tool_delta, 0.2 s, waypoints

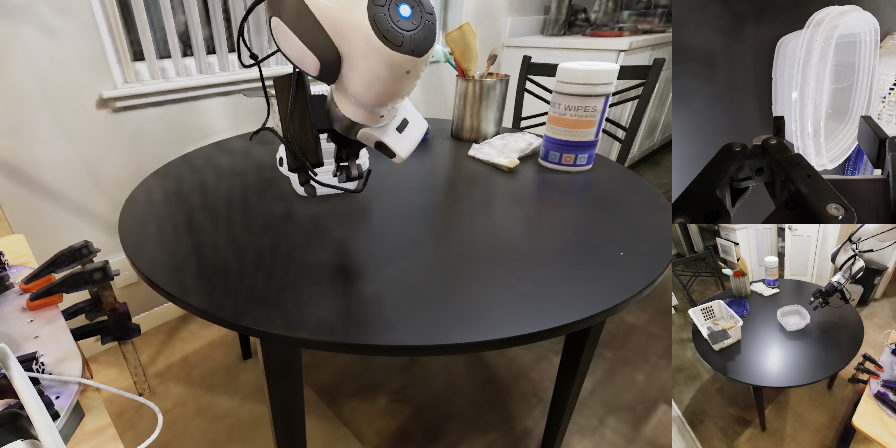R -8 213 653, -20 61 76, -15 -79 60, 56. Camera 311, -2 47 88, 100 4 0

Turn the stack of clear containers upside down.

R499493512480499499501
